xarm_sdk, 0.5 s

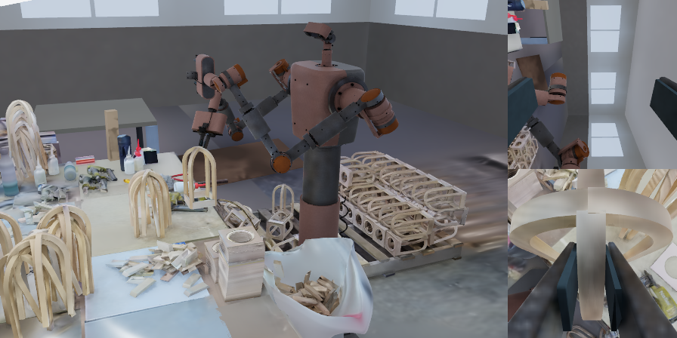R 477 -190 339, 40 41 -82, 73 -69 0, 15. L 522 -36 689, 1 -100 0, -1 0 100, 78. Camera 938 1742 964, -32 -88 -34, -94 34 0
right.set_servo_cartesian([477.1, -189.9, 339.4, 179.7, -34.9, 46.7])
right.set_gripper_position(161)
left.set_servo_cartesian([522.2, -35.5, 689.2, 89.7, -0.3, 0.4])
left.set_gripper_position(850)

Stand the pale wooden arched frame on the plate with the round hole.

right.set_servo_cartesian([492.1, -257.4, 344.0, 179.9, -34.9, 46.0])
right.set_gripper_position(0)
left.set_servo_cartesian([521.6, -37.4, 687.2, 89.7, -0.1, 0.1])
